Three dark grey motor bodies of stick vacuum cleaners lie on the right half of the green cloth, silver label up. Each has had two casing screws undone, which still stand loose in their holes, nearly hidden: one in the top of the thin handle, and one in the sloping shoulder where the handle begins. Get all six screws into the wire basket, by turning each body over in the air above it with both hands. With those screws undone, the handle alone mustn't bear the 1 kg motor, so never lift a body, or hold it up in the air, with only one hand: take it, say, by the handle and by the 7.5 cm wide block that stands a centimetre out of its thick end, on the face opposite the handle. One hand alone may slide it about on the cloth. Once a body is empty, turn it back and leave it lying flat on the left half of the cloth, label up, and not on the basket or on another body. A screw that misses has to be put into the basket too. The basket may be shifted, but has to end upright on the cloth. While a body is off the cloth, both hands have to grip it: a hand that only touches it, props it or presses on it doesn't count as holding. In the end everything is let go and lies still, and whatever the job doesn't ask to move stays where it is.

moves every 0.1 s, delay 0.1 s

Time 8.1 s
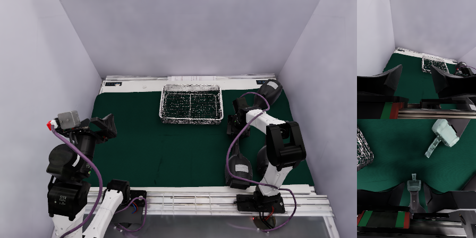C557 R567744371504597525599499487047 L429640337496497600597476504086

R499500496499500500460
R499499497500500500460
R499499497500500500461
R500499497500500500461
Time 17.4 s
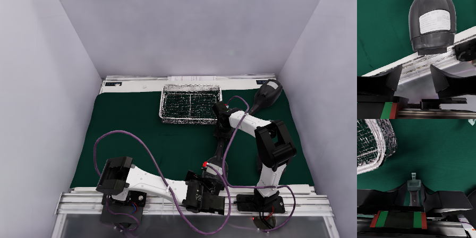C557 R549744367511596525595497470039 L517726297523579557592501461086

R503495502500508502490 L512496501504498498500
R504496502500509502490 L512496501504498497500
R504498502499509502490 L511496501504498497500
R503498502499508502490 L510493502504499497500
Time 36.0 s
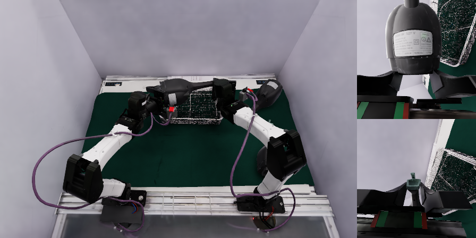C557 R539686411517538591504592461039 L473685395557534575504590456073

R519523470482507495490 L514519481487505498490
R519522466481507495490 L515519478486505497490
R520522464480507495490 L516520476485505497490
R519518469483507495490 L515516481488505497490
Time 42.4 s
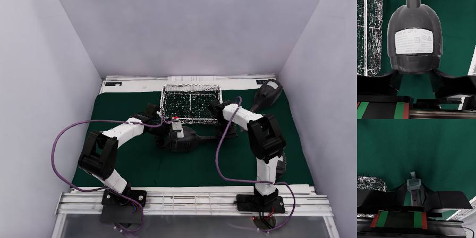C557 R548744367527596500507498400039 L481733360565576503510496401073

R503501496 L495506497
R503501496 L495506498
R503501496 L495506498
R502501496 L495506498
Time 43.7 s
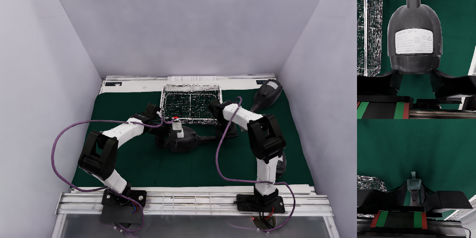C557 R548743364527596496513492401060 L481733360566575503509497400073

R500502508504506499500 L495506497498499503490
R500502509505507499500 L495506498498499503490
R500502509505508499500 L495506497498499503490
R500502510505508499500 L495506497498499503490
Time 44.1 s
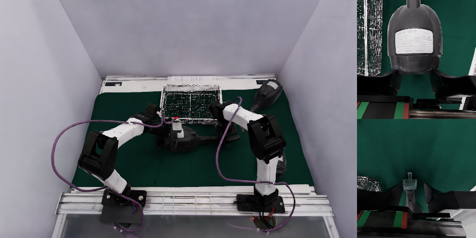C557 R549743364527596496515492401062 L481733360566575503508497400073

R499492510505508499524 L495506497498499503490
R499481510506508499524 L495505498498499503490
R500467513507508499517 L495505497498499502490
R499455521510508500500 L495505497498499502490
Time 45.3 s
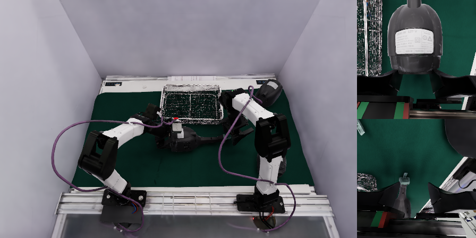C557 R560728362526595482534474410086 L480733360566575503507498400073

R519485574527496501500 L470497507499503503490
R514486572528499501500 L474497505499503503490
R520490580528497501500 L467498507499504503490
R516493575528502500500 L473498504499504503490
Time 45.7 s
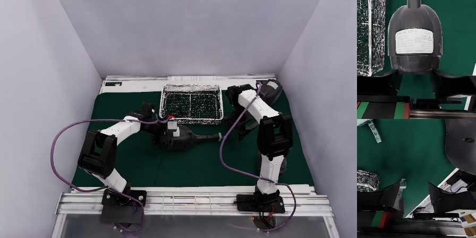C557 R564726364524596484546474415086 L475733363567574503506499400073

R510492573529504500500 L479498501499503503490
R510492572530505499500 L479498500499503504490
R518493580531501500500 L471498502498504504490
R516492580531502500500 L472498502498503504490
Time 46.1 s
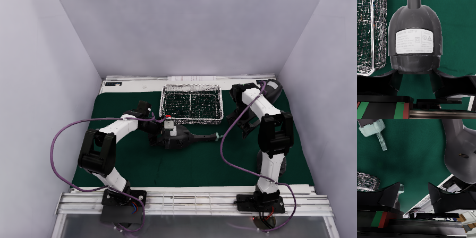C557 R568728368523596485555475421086 L471733364567574502503500400073

R513492577531505500500 L475498501497502504490
R518493580531502500500 L472498501498502504490
R514491576531504499500 L476498499498503503490
R511490575531506499500 L478498499498502503490
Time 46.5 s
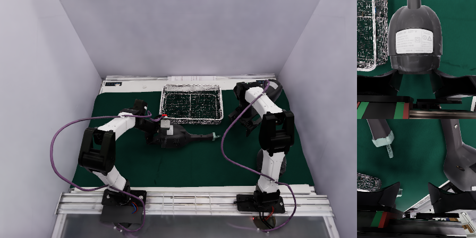C557 R572729372521597488562477425086 L467733366567574502502500400073

R513490574530507499500 L477498499497502504490
R511488572530509499500 L482498497497502504490
R509488571531510499500 L483498498497501503490
R518491576531506499500 L471498500498501503490
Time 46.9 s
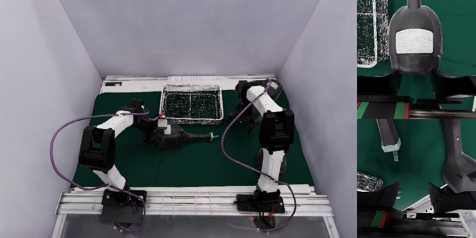C557 R574729374520597489565478428086 L466733366567574501501500400073

R516491575531506498500 L472498500498501504490
R515490573531508498500 L474498500498501504490
R522491578531504498500 L468498501497501504490
R519489576531505498500 L473498500497502504490
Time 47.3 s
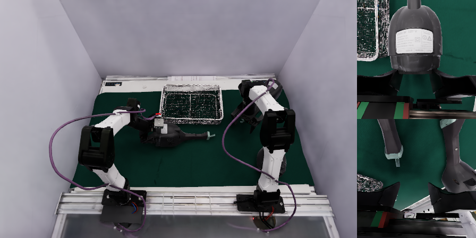C557 R577731376519598490570480431086 L462733367567574501501501400073

R516489575531507498500 L475498500498501504490
R519489575531507498500 L468498500498501504490
R515487572531508497500 L473498499498502504490
R513486572531510497500 L475498499498501504490
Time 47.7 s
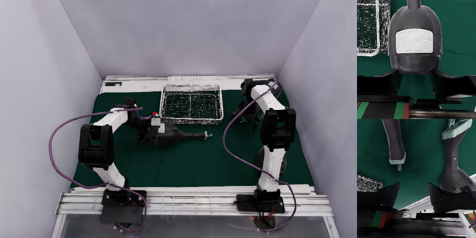C557 R579732379517598492575482436086 L457733369567574501501500400073

R517487573531508497500 L467498501498501504490
R516487572531509497500 L472498499498501504490
R515486571531510497500 L474498500498501504490
R513485568530512497500 L467498500498500504490
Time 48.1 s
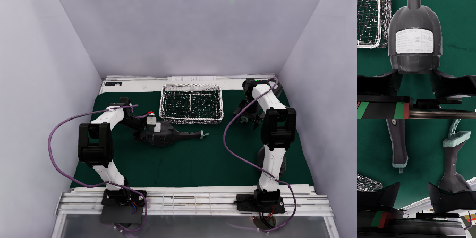C557 R581733380516599493577483439086 L452733370567574501502500400073

R510484568530513496500 L459498502498500504490
R510484567530513496500 L447498505498499504490
R510485566530514496500 L441498505498498504490
R510486562528513496500 L441498503498498504490
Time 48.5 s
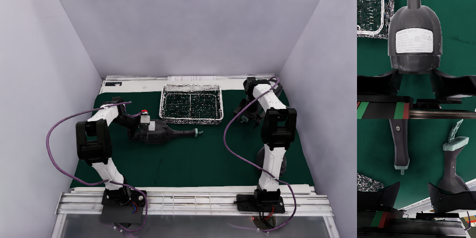C557 R581731385516599499577487437086 L440733373568574504506499400073

R509489554525512497500 L446498500499499504490
R506493545521510498500 L458497497498500504490
R502497535517508499500 L463497496498500504490
R500498529514506499500 L467497496498501504490
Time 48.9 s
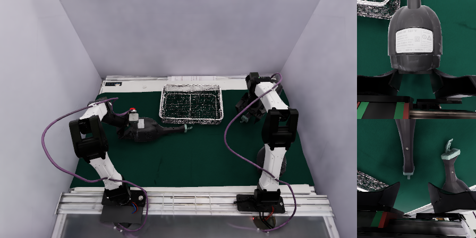C557 R583729391519598508572492431086 L431733374567574506509500400073

R499498523511504500500 L468498496498500504490
R499498518508502500500 L471498496498500504490
R499499513506500500500 L473498496498500504490
R499499508504499500500 L474498496498500504490
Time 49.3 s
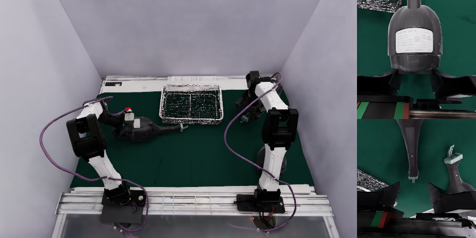C557 R583729396520597514569497427086 L426733375567574507510500401073

R499499504 L475498496498499504490
L474498496498499504490
R500500498 L476498496498500504490
R500500497 L476499496498500503490
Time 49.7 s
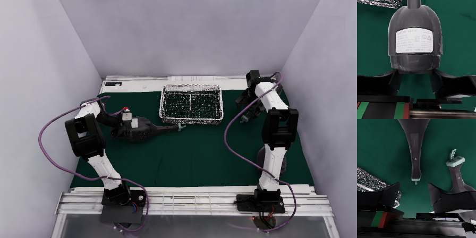C557 R583729398520597517569499427086 L424733375567574508512500401073

R500500497 L476500496499500503490
R500500497 L479500496499500503490
R500500497 L480499496499500504490
R500500497 L483499496498500504490
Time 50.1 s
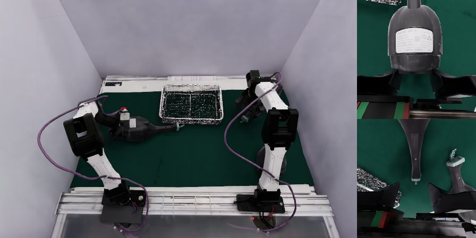C557 R583729398520597517569499428086 L422733375567574508513500401073

R500500497 L484499496498501504490
R500500497 L484499496498501504490
R500500497 L484499496498501504490
R500500497 L485499496499500504490
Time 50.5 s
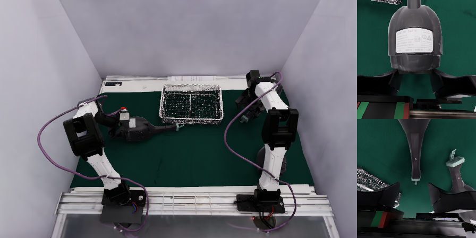C557 R583729398520597517569499428086 L420733375566574508513499401073

R499500497 L489500496499500503490
R500500497 L495500496
R500500498 L499500497
L500500497
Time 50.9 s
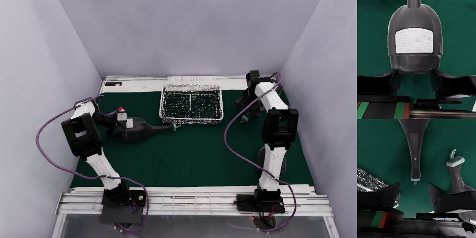C557 R583729397520597517569498428086 L418733375565575508513500401073

L500500497
L501500497
L501500497
L501500497
L501500497
L501500497
L501500497
L501500498
R501508500500499500475 L501500498499500500514
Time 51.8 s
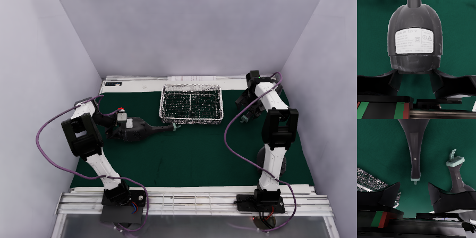C557 R583729397520597517569498428082 L417733375565576508513500401073

R503518499500498500475 L501500498
R503526498500498501483 L501500498
R503527501501497501500 L510495502501499494490
R503521507504498501500 L515493505503498491488
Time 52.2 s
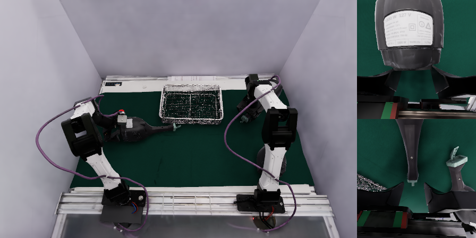C557 R584737394520597513571495430062 L413735372558582504511497401079

R502513511505498501500 L516493505503498491491
R500513510505499501500 L516493505503498491500
R499512509504499501500 L515493505503499491500
R499514507503499501500 L514493505503499491500
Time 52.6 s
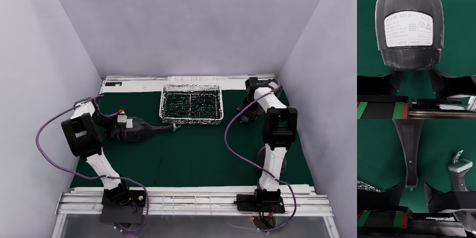C557 R585739395520597515572496430062 L414735373559581505511498401074

R499513506 L512494504502499493500
R499512506 L509495503502499495500
R499513506 L506497502501500497500
R499514505 L505497502501500497500
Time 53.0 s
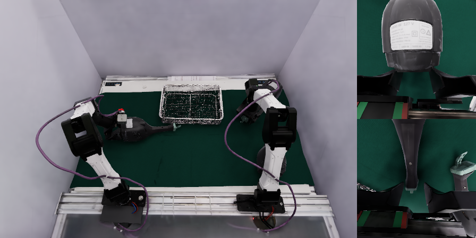C557 R585741395520597516572497431062 L415734373562578506512498401074

R499513505 L505497502501499497500
R499513504 L504497501501499497500
R499511504 L503498501
R499510504 L502499500
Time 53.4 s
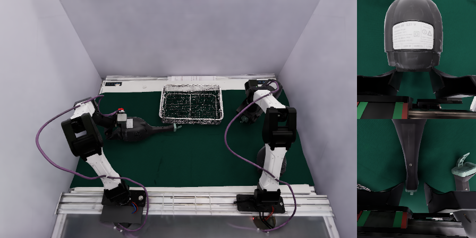C557 R585742395520597517572498431062 L416733374563577507513499401074

R499510503
R499510503
R499510502
R499510501
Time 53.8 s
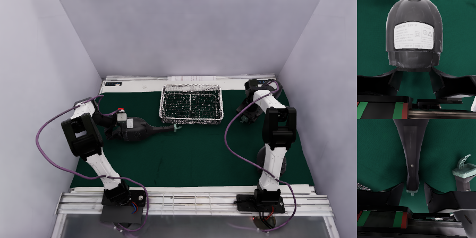C557 R585743396519596519572499431062 L417733374564576508513499401074

R500509499
R500507499
R500503499
R500502499
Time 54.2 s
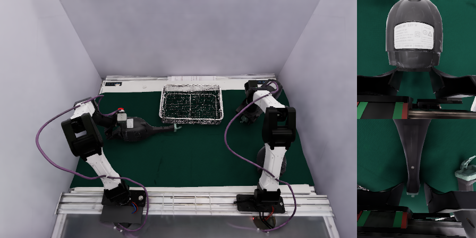C557 R584744396518597518572499431062 L417733374564576508513499401074

R500502499
R500502499
R500502499
R500502499
R500502499
R500502499
R500502499
R500502499
R500502499499500500460 L499500499499500501512
R500502499499500500460 L499500499499500501512
R501502498499501500460 L499499500500500501509
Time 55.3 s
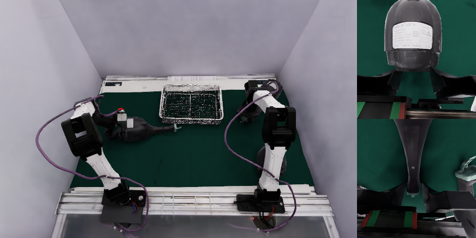C557 R584744397518597518572500431039 L417734373565576507513498401086

R501502498499501500461 L498499502
R501502498499501500461 L498500502
R501502498499501500461 L498499502
R500495499497501501490 L498499502
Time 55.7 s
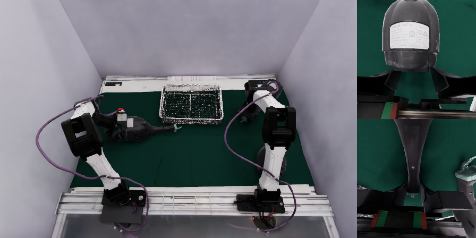C557 R584744397518597518572499431039 L417733373565576507513498401086

R500489499495501503490 L498500502
R497489494496500503490 L498500502
R494490487497499503490 L498500502
R489490477499498503490 L498500502
R483491467500496503490 L498500502
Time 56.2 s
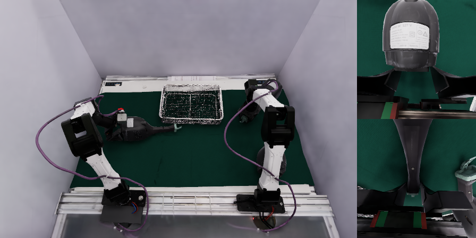C557 R584744396517597517573500431040 L417733373564576507513498401086

R478491454499496502490 L498500501
R472491445496495502490 L498501501
R471492449495495502490 L498500501
R467491450495496502490 L498501501
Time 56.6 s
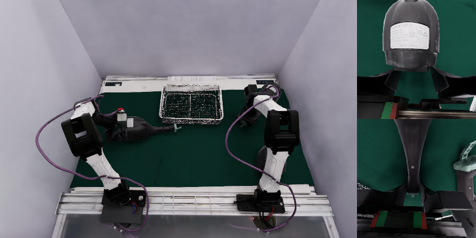C557 R581744386518596519575499434040 L417733373564576507513498401086

R465491451496497503490
R466491454496497503490
R500500500500500500490 L500500500
R500500500
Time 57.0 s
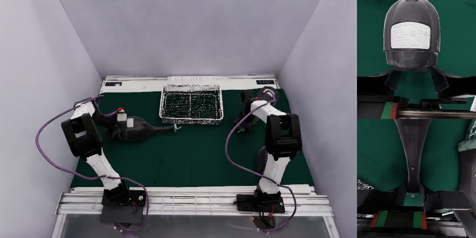C557 R578744381519596520575499434040 L417733374564576508513499401086

R502500503
R498500501
R498500501
R498500501
R498494501497500503490
R498489501495500506490
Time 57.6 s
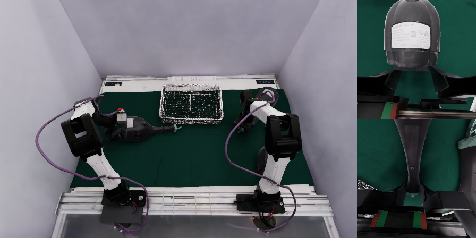C557 R578744381519596519575498434039 L417733374564577508513499401086

R494489498495500506490
R490489495498500505490
R486489491500500504490
R483489488501500503490
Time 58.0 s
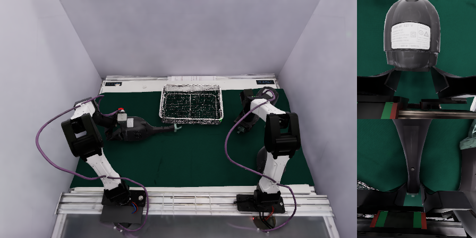C557 R578744381517597515575497434039 L417733374564577508513499401086

R479489483501501503490
R474489478500501503490
R468489472499501503490
R466489467498501503490
R465489463498500503490
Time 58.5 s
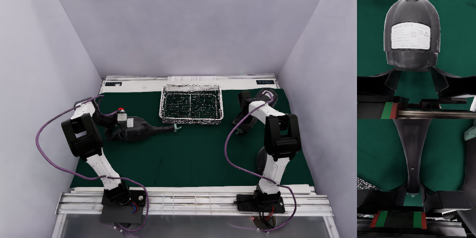C557 R573744378518597517573498432040 L417733374564577508513499401086

R464489461497500503490
R500500500500500500490 L500500500
R500500500
R502500502
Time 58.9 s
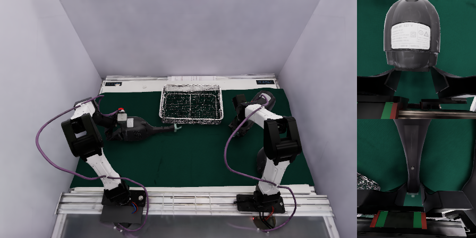C557 R570744375519597517573498431039 L417733374564577508513499401086

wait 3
R500494493497496503490
R501489486496493505490
R497489472496491504490
R492489459497488503490
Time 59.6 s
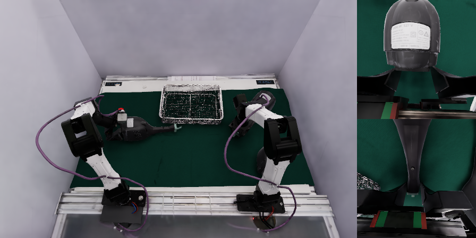C557 R571744374516597518575500433040 L417733374564577508513499401086

R489490455497488502490
R484490448496490502490
R478490447496491502490
R476489447497492503490
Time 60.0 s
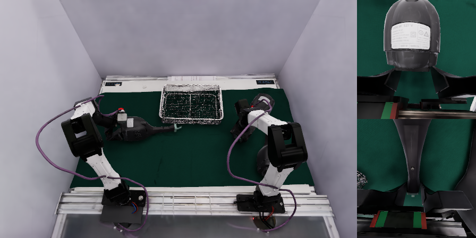C557 R569744363516597519580498440040 L417733374564577508513499401086

R466489452497497503490
R457489462497503503490
R459489472498506504490
R456489477498510504490
